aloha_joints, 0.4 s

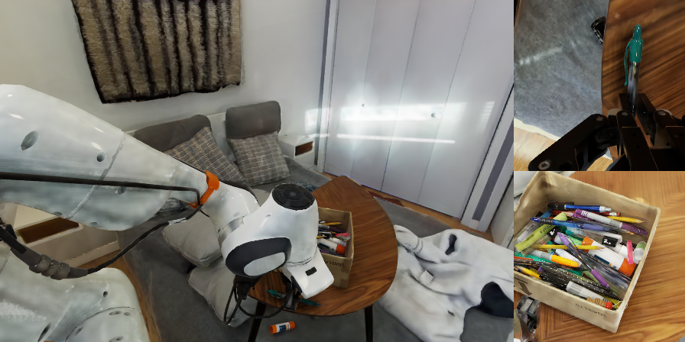R joints -22 -31 -9 -165 8 144 39, 331 -162 19, 19 5 -98, 94 28 20, 9. Camera -57 -338 581, 72 52 -45, 57 -82 -2
[-0.383, -0.546, -0.150, -2.887, 0.141, 2.508, 0.676, 0.10]

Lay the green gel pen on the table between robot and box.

[-0.357, -0.507, -0.171, -2.889, 0.177, 2.568, 0.655, 0.00]
